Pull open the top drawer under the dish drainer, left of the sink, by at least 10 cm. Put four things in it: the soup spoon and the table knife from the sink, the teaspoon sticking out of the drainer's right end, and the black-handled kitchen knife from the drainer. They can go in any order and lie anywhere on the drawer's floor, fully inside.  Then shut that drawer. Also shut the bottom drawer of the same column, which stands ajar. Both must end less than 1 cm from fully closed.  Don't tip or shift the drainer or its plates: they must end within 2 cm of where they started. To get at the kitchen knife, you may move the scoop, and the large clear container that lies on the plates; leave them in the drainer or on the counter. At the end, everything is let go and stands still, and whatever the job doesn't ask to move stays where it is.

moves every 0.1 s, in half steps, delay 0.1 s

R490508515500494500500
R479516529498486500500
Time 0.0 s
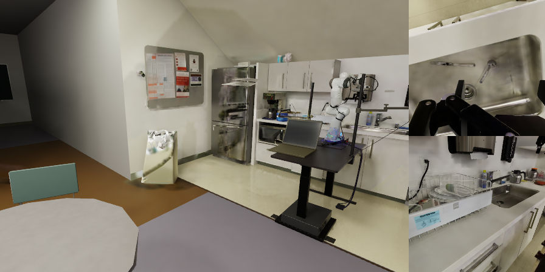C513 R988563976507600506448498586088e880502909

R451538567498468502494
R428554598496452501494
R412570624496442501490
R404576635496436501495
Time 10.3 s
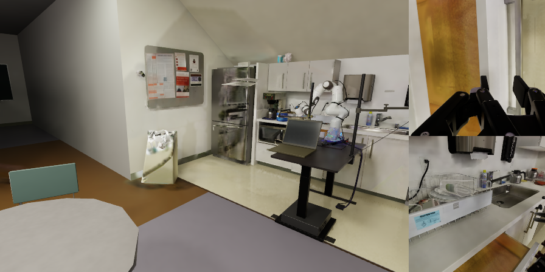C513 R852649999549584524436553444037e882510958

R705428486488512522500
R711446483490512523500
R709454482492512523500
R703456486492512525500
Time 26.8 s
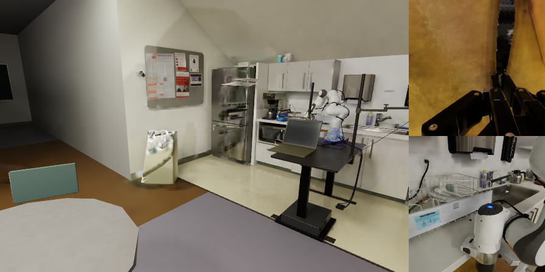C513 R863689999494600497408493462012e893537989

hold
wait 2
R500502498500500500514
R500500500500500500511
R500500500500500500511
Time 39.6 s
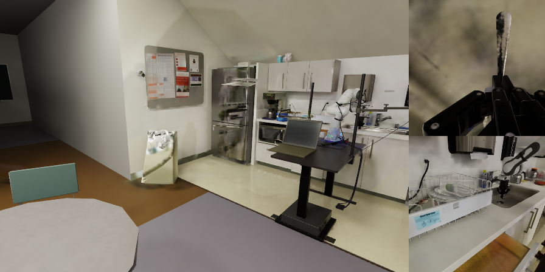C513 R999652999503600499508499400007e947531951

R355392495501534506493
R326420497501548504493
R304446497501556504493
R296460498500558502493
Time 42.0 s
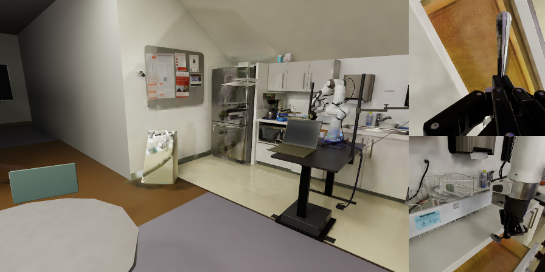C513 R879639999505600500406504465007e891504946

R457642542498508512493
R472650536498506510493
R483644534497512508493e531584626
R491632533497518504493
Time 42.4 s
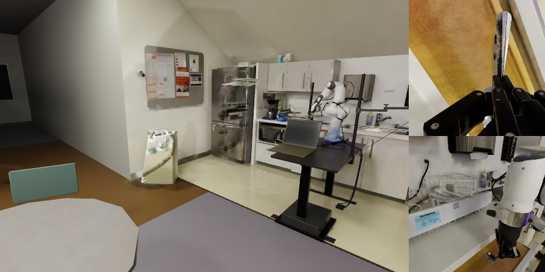C513 R872658999501600500405501468007e901513963

R500618536500528502493
R506608539502534498493
R510598538502536498493
R511596534500536498493
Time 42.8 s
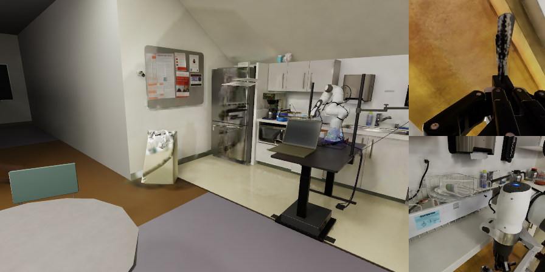C513 R872675999499600499402499481008e903523976

R509584530500530498493
R508570528500524498493
R506552523502516498493
R505536521502508498493
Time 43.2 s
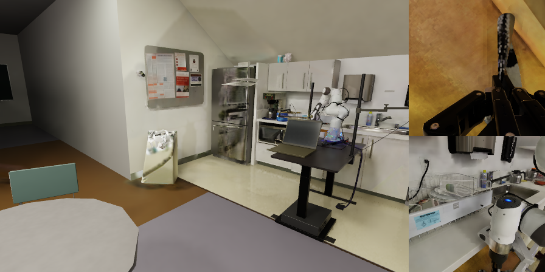C513 R873686999498600498400498496008e902530984

R505522517
R508512515
R508508515
R508508513
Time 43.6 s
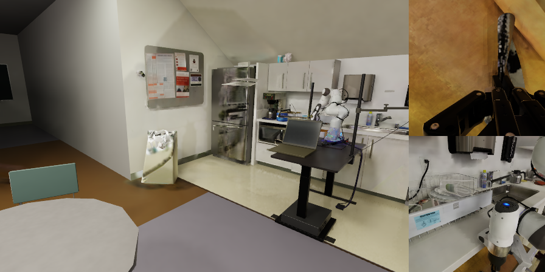C513 R872688999498600498400498498008e902533986

R508508513
R506508511
R505508509
R503508505
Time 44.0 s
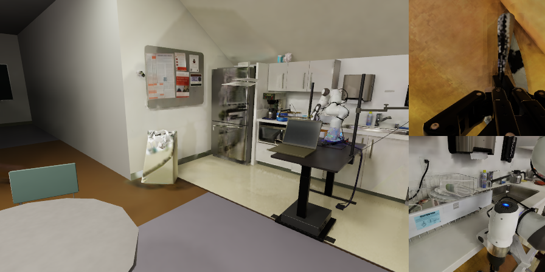C513 R873689999499600499400499498007e900533986

R504506501
R502506498
R503504496
R503504496
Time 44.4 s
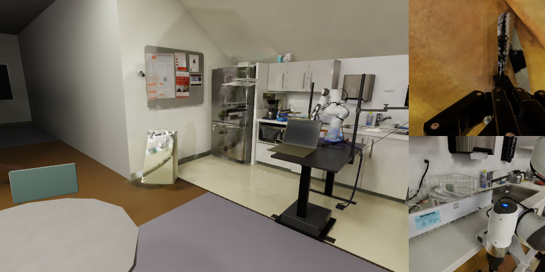C513 R873689999499600500400499498007e900533986

R503504496
R503504496498500500520
R501502496500500500520
R501502496500500500519
R500496502500500500510
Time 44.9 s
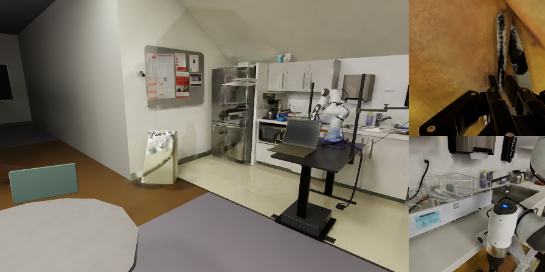C513 R873690999499600499400499498022e900534987

R497490506
R497488506
R498488502
R496490497
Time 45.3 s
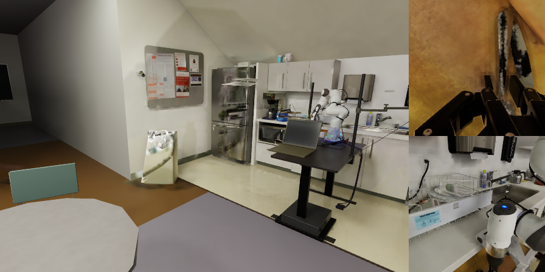C513 R874690999499600499400499498028e900534987

R497490495
R499492496
R501492496
R503494494
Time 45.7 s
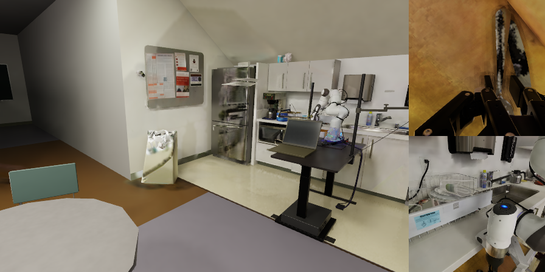C513 R873690999499600500400499498028e900534987

R503496492
R504498490
R502498490
R501500492
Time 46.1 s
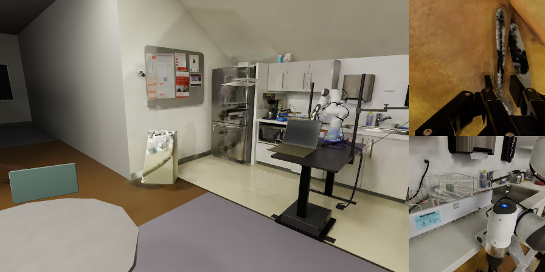C513 R873689999499600500400499498028e900534987

R501500494
hold
hold
hold
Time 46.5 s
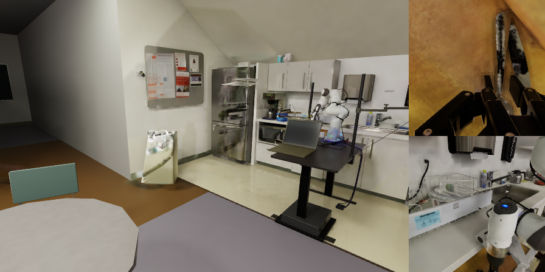C513 R873689999500600499400500498028e900533986

R498482498
R495462495
R491434491
R488412486
R489398482
R491394478
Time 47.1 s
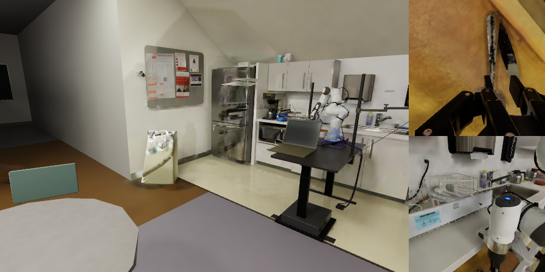C513 R871681999499600499400499500028e900528982

R499386478
R506382477
R518366477
R526354476
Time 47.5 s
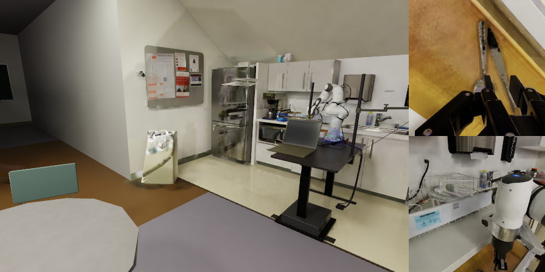C513 R870665999499600499400499501028e899517970

R549352471502494500500
R568354466504492499500
R610384459510482500500
R641410451516472501500
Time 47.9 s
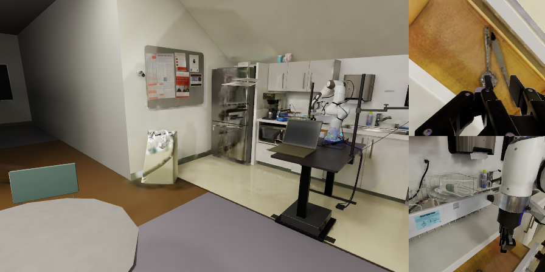C513 R876644999498600498400498500028e895507952

R664442447520468501500
R676464447520466501500
R679474453524464502500
R676478461524464502500
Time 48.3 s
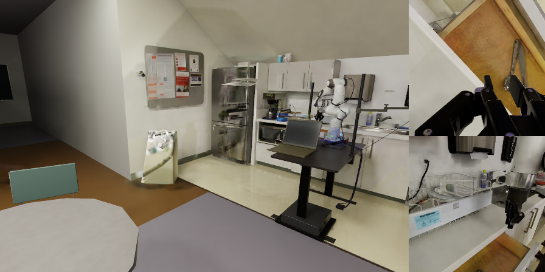C513 R900635999496600503401497487028e888501936

R676480465524464502500
R673480467524464502500
R676482475526464502500
R679484482526464502500
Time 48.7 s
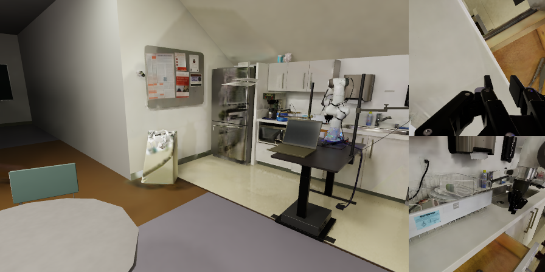C513 R926633999492599511404496472028e889501931

R682490500526464502500
R683494521526462504500
R678506552523462508513
R677516575522464512513
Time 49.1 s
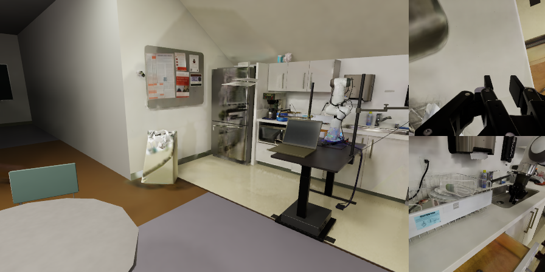C513 R951630999488597521410498457029e896501931

R670528600522466514519
R668538618522466514511
R656548630524466514519
R644554636524466514512
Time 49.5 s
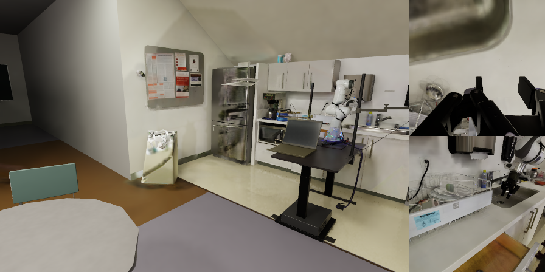C513 R972631999478594528417498444050e911506942

R608564635519474509510
R576568632513482506500
R533570625510488502500
R506566616508492501500
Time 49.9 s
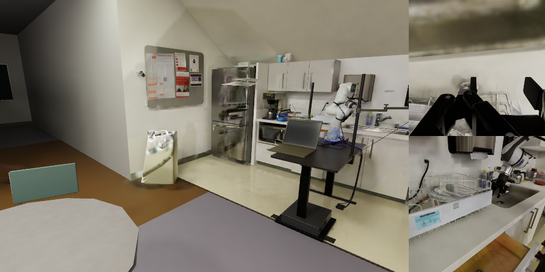C513 R984637999470590531424497435061e927516954

R497556599506494499500
R499548583505498497500
R505540570505502495500
R507536560505504495500
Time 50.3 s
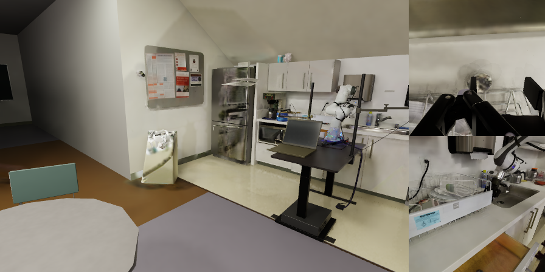C513 R979644999467589531427496432061e931522960

R511532548505504495500
R516528541505504495500
R521524534503504494500
R526520530503504494500
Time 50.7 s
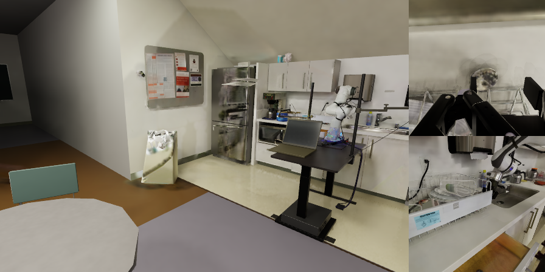C513 R976646999467589531427497432061e931524962

R526518526503504494500
R527518524503504494500
R527520522503504494500
R527520522503504494500
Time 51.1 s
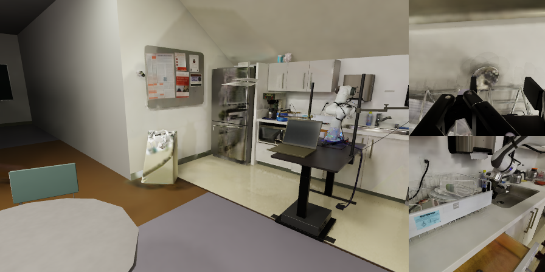C513 R977646999467589531427497432061e931524963

R521518520
R516514515
R509508507
R506502503
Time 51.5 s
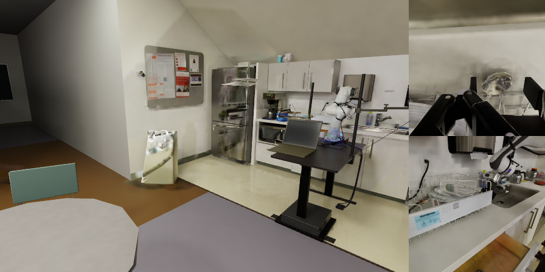C513 R979649999470590533426499433061e932527965

R502496498
R500494498
R499496496
R497496495
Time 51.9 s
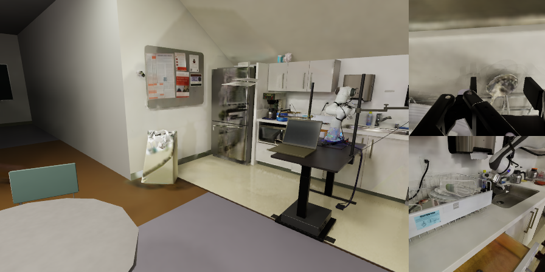C513 R980649999470590533425500433061e933527965

R497496495
R495496495
R495496495
R497496495
R497496495
R497498495
R497498495
R495498493
R495500493
R495500493
R497500495
R499500496
hold
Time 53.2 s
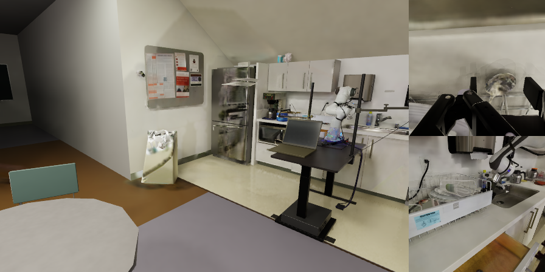C513 R980649999470590533425499433061e932527965

hold
hold
hold
R500500500500498500460
R500500500500498500460
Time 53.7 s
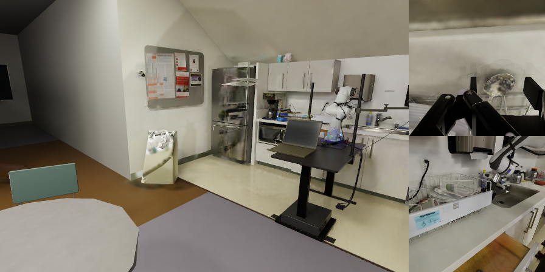C513 R979649999470590533425499433059e932527965

R500500500500498500460
R500500500502500500460
R502500500502500500462
R502500502502500500465
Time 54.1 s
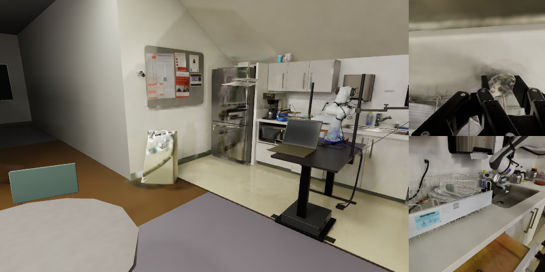C513 R979649999470590533425499433036e932527965

R502500502502500500465
R502500502502500500465
hold
hold
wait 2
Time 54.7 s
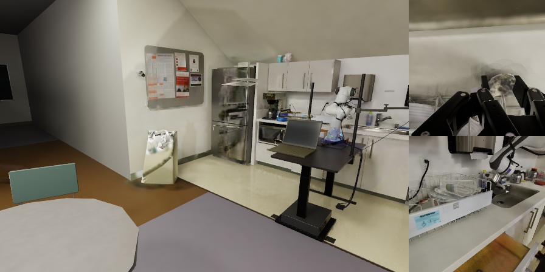C513 R979649999470589533425499433035e932527965

hold
hold
hold
hold
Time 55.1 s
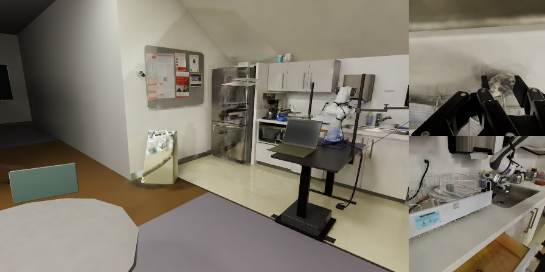C513 R979649999470589533425499433035e933527965

R510494487
R520488473
R537488445
R549488423
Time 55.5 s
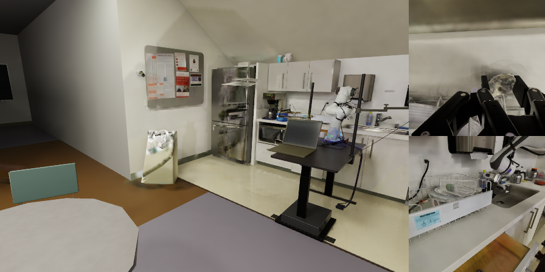C513 R981648999470589534426500433035e933526964

R554488403
R555490395
R549492396
R542496399
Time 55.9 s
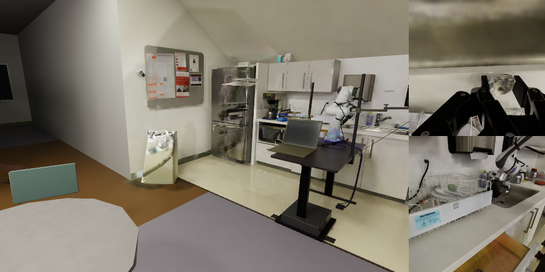C513 R991647999470589535425501434035e936525958

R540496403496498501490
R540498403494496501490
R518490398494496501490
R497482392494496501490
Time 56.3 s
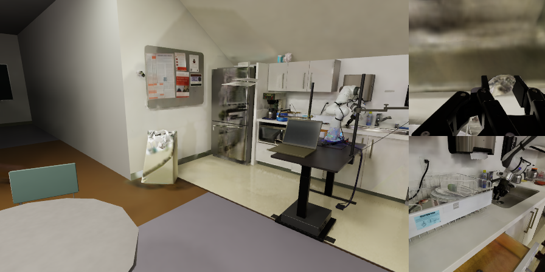C513 R999647999470589536425501434035e937523953

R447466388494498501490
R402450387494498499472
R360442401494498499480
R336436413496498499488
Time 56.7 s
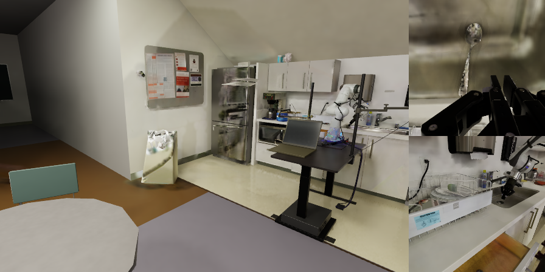C513 R995644999469589534426500433009e933517946

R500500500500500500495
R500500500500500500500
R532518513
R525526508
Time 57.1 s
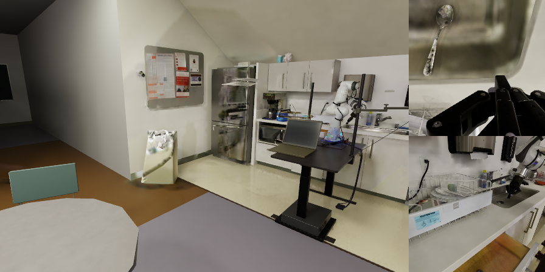C513 R984638999468588534426500432000e923509941

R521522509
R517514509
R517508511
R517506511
